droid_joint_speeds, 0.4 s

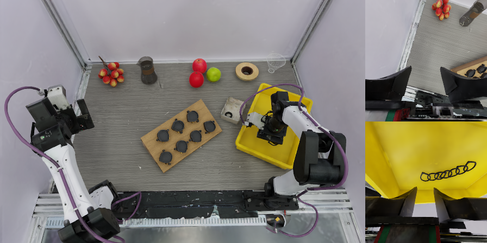R joints -5 85 51 -49 2 -76, 254 -367 64, 12 -4 -99, 94 -33 13, 50. L joints 30 52 60 -49 12 6, 235 406 253, 75 19 -63, 29 -96 5, 84. Camera -173 15 951, 50 1 -87, -1 -100 -2

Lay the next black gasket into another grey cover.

[0.00, 0.07, -0.07, 0.14, 0.02, 0.03, 0.41, 0.00, 0.00, 0.00, 0.00, 0.00, 0.00, 0.00]
